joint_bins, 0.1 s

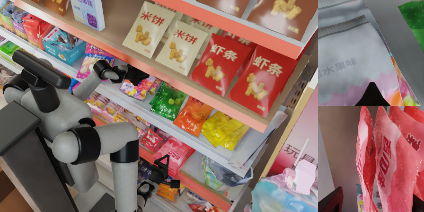R joints 30 37 -26 -89 111 -15 -47, 336 -170 83, 99 14 -5, -5 -1 -100, 55. L joints 9 11 -15 -136 11 68 2, 503 70 350, 76 -30 -57, -33 -94 6, 0. Camera -287 -585 1365, 51 38 -77, 60 -80 0

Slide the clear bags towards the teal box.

128 128 128 128 128 128 128 158 126 123 124 129 128 133 132 0
